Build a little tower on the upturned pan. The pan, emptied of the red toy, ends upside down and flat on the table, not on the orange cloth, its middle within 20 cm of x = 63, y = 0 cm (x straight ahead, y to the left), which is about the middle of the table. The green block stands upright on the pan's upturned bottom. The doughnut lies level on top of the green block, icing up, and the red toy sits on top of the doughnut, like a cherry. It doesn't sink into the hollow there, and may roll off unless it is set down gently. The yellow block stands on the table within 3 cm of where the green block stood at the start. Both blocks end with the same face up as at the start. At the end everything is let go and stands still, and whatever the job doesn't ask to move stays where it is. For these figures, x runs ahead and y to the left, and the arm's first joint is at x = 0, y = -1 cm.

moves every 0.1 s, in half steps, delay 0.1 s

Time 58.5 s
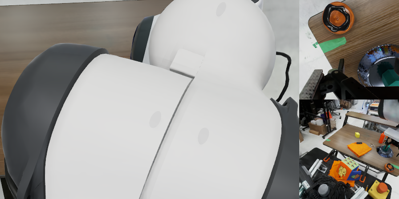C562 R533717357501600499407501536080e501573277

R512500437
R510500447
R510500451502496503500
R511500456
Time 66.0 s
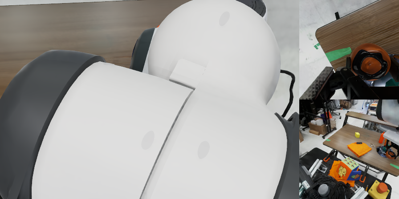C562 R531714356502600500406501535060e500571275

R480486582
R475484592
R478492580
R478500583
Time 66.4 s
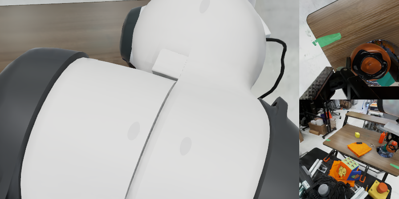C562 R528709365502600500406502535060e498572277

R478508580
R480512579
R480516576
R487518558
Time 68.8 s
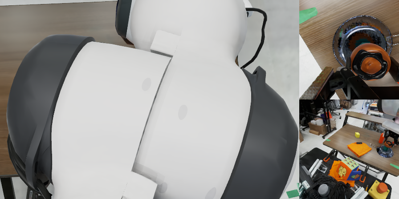C562 R524716380500600500407500536060e499582287

R499502496
R499502496
R499502496
R499500496
R499500496
R499500496
R499500496500500500520
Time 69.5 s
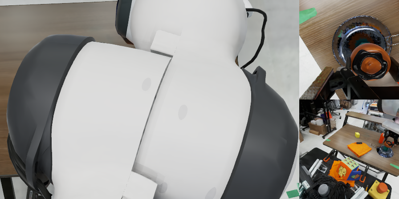C562 R524716380500600500407500536060e499582287

R499500496500500500520
R499500496500500500520
R500498497500498500513
R503494500
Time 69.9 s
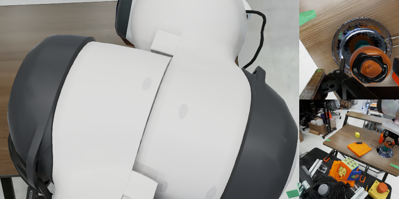C562 R523717379500600499407500536080e499582287

R504492502
R504492502
R501492502
R501492502
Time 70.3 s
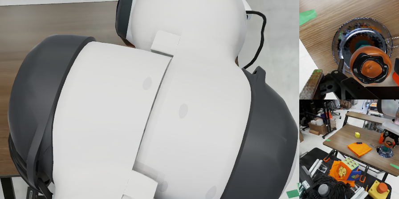C562 R523717379500600499407500536080e499582287

R500492500
R500492500
R500494500
R500480497
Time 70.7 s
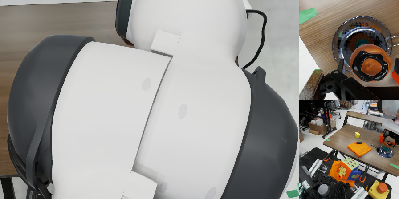C562 R524716380500600500407500536080e499581287

R499466496
R507450515
R513440530
R523464553
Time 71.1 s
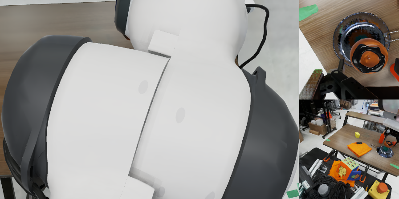C562 R525709383501600502407500536080e499581286

R531492572
R530518575
R535542584
R537552587
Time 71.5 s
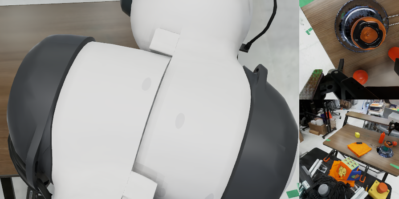C562 R529707392501600502406500535080e500586290

R537552587
R528544569
R524538560
R520532553
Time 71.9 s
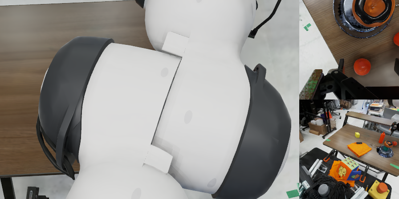C562 R533711401500600502406500535080e502595295

R521528547
R519528541
R517528535
R515526529
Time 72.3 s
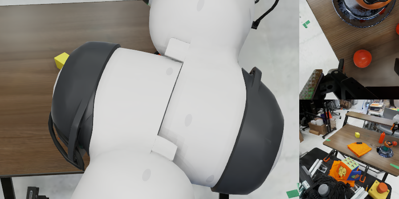C562 R534712406500600502406500535080e503601298

R515526526
R514524522
R514524522
R513522517
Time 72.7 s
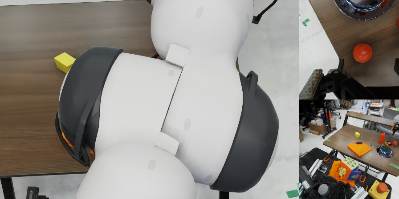C562 R536713410500600502406500535080e503607300

R511522511
R509520505
R506518501
R506516498
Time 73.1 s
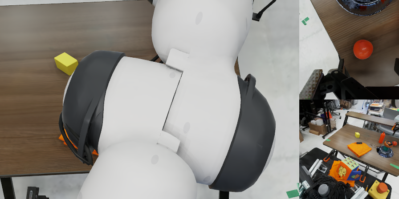C562 R536714411500600502406499535080e503609301

R505516496
R506514498
R506510501
R504504502
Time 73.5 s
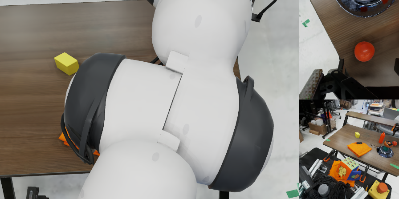C562 R537716410500600499406500535080e503612302

hold
hold
hold
hold
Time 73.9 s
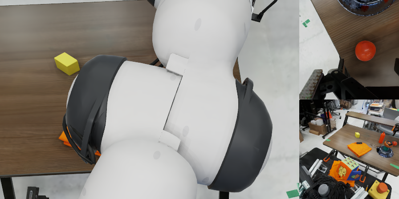C562 R537716411500600500406500535080e504613302

hold
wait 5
R498510497500502500482
R498520497500502500482
R498538497500502500485
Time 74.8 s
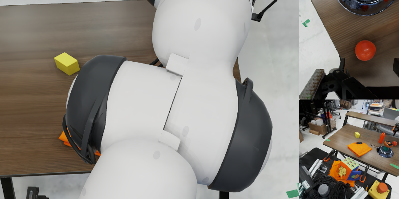C562 R537716411500600499406500535067e504613302

R499550498502502499495
R500554503
R501542507
R501534512
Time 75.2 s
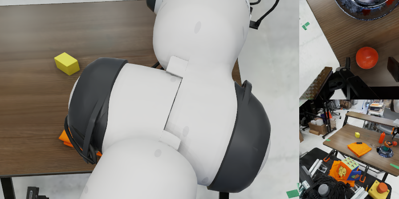C562 R536723409499600497406500535062e504615303

R503528513
R504526515
R505526516
R503526518506502498500
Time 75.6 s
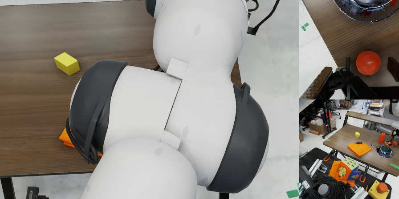C562 R536726408499600497406500535062e504617303

R503526518506502498500
R505526519506502498500
R506520521506502498500
R506514521506502498500
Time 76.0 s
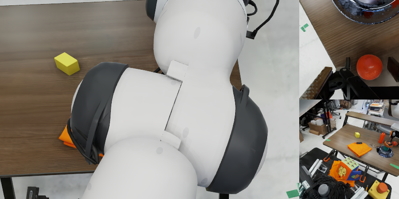C562 R536729408499600497406500535062e504619303

R506510521508502497500
R505508519506502498500
R505506519506502498500
R505506519506502498500
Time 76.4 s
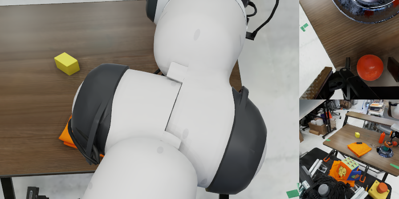C562 R536729409499600497406500535062e504620304

R505506516506502498500
R503506510
R502504506
hold
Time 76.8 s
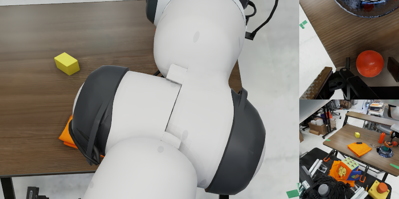C562 R537730411500600500407500536062e504621304

hold
hold
hold
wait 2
R500500497500498500460
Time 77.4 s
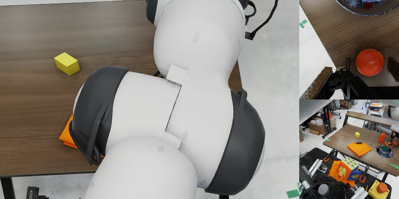C562 R537730411500600500407500536062e504621304

R500500497500498500460
R500500497500498500460
R500500497500498500460
R499500496500498500460
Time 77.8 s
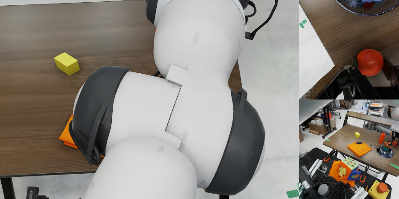C562 R537730411500600500407500536041e504621304

R499500496500498500460
R499500496499498498460
R499500496
R499500496
R499500496
R499500496
R499482496
R499462496
R494430482
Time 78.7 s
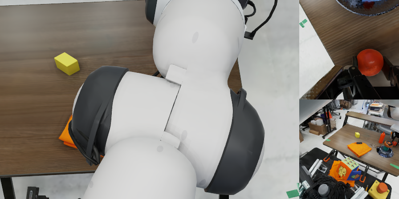C562 R536730411500600500407500536041e503619303

R490400467
R478390436
R466390407
R458398383
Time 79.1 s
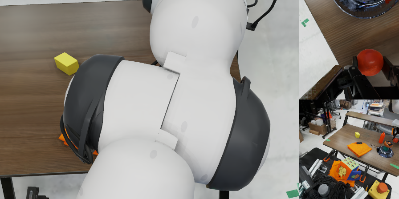C562 R535717408501600501406501535041e502607300

R451404368
R448408361
R448408361500506503490
R454438381500506503490
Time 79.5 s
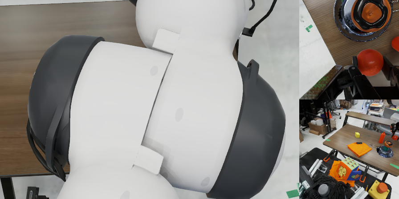C562 R529706392501600499406502533041e499587291

R461466407502506503490
R469490433502506503490
R479508463502506503490
R486514485502506503490
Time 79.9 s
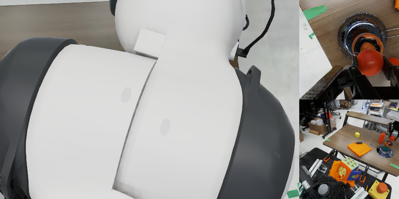C562 R524704379501600498406502534041e496576283

R494512502504506502490
R496508511504506502490
R498508514504506502490
R501510517504506502490
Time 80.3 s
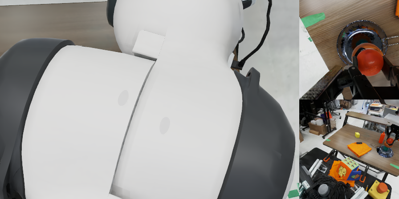C562 R523706377501600498406502534041e496576282

R500512520504506502490
R502508522504506502490
R502506522504506502490
R502502522504506502490
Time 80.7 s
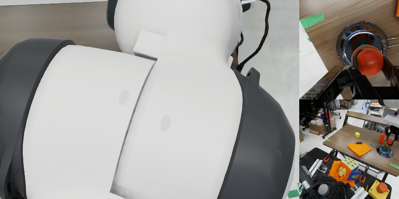C562 R523707377501600498406502534041e496576283

R502502522502506503490
R502502522502506503490
R502502522502506503490
R502502522
R500502520
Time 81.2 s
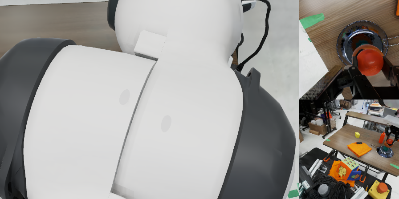C562 R524707377501600499406501535041e496576283

R498504517
R497504510
R496504505
R497504500
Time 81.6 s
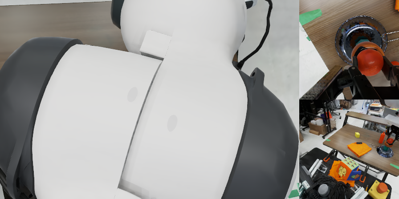C562 R524707380500600500407500536041e497577284

R496504495
R498502494
R498502494
R498502494
R498502494
R498502494
R498502494
R498502494
R498502494500498500521
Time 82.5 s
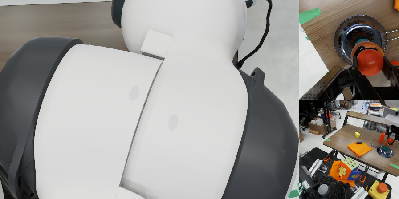C562 R524707380500600500407500537041e497578284

R498502494500498500521
R498502494500498500521
R500498497500498500513
R504488502502498499505
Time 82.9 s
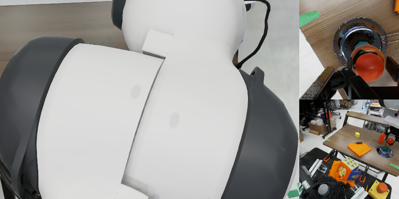C562 R523710379499600499407500536062e498578284

R505482504
R505482504
R505482504
R504486502
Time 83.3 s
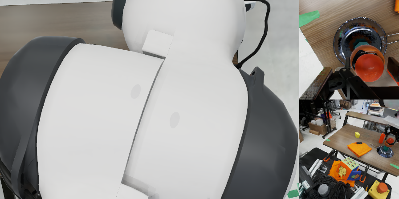C562 R523708380500600500407500536063e497578284

R502492499
hold
R499502496
R499482496
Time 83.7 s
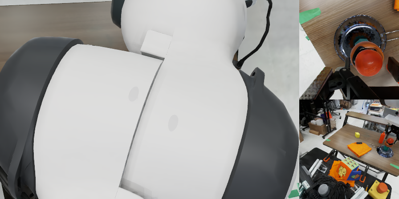C562 R524707380500600500407500536063e497576283

R499462496
R496426495
R491396495497498500500
R463406501498484501500
R435428507498470501500
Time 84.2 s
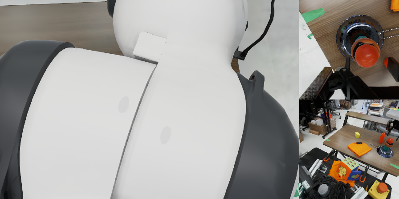C562 R522694381500600500405500531063e495573280

R413474512498458501500
R406510512498454501500
R434524506497466500500
R438532508498464497500
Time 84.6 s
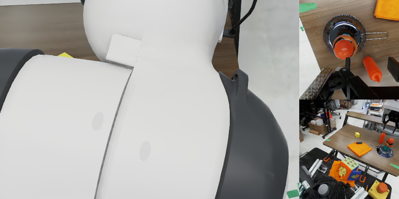C562 R509692382498600500401498512063e492571278

R438538515499460496500
R452534517502468496500
R444538523502466496500
R437542526504462495500
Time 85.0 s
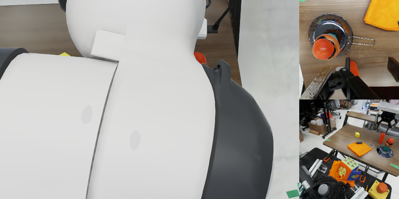C562 R501695382498600498400498497063e491572279

R451536525504468495500
R444538528505466496500
R436540532505460496500
R452534529505468496500
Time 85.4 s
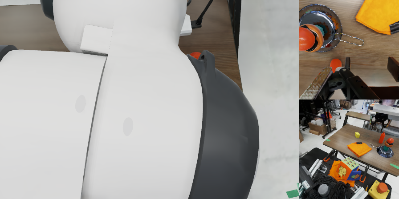C562 R491699383499600498402498479063e489573281

R443538531505466496500
R436540535505462496500
R450534534505468496500
R441538538503466498500
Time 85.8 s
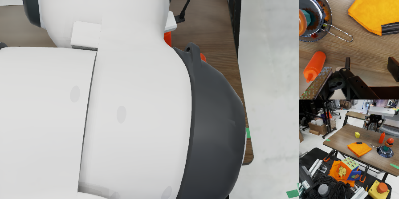C562 R481703384499600498408498460063e487575284

R435540543504460499500
R451536541506468498500
R442540542506466498500
R435542543506462498500
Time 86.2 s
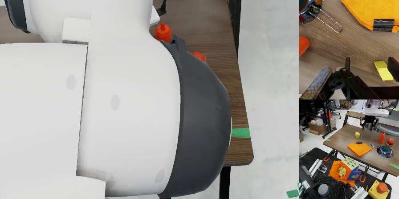C562 R472706386499600498417498445063e486578287

R445536540504470499500
R441538541504468499500
R445536540506468498500
R448536540505470496500
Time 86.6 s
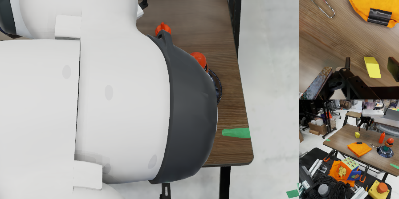C562 R465709388499600498426498433063e484581290

R461530535505478496500
R466528534504482499500
R470526533504482499500
R473526534504484499500
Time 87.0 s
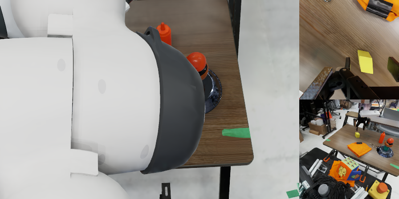C562 R459711389499600498433498426063e482583292

R473524531503486498500
R475524530503486498500
R476524528503488498500
R480522526503488498500
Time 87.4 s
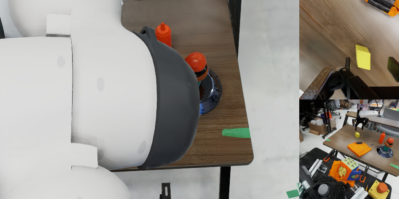C562 R455713390499600498438498421063e482585293

R480522526503490498500
R484520522503492498500
R489518521503494498500
R493516521
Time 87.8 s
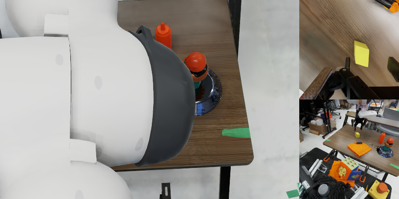C562 R453714391499600498442498419063e481586294

R496514521
R496514521
R496514521
R496514518
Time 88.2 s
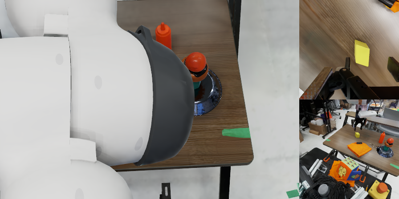C562 R453715392500600499443499418063e481587295

R495512514
R497506510
R499502506
hold
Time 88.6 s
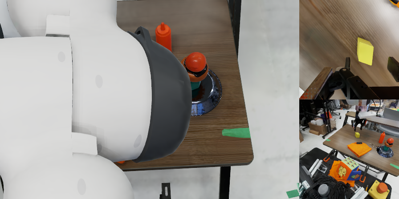C562 R452716394500600500444499417063e481589296

R502496499
R503496498
R502498496
R502498496
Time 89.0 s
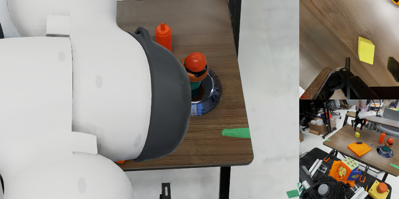C562 R452716394500600500443500418063e481589296

R502498496
R502498496
R502498496
R502498496
R502506496500500500491
R502516496500500500491
R502534496500500500494
R499546496
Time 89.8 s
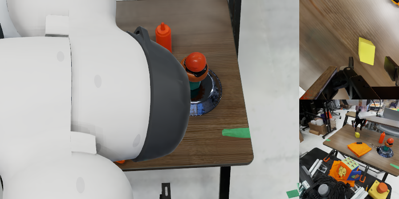C562 R453718394500600500443500418054e481590297

R498554497
R496544498
R496538501
R497532502
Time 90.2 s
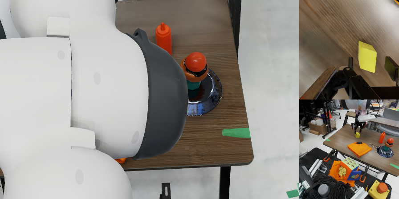C562 R453723393500600500443500418054e480592298

R498530504
R496530505
R496530505
R498530507
